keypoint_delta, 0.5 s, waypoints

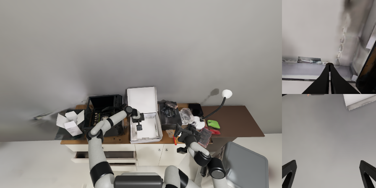R 228 691 351, 0 37 93, -94 -31 12, 89. L -55 1008 582, -1 98 19, -99 1 -13, 2. Camera 1127, -2 75 66, 100 3 0

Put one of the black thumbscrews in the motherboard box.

R500500500496499501504501499 L508575519505501497496501496
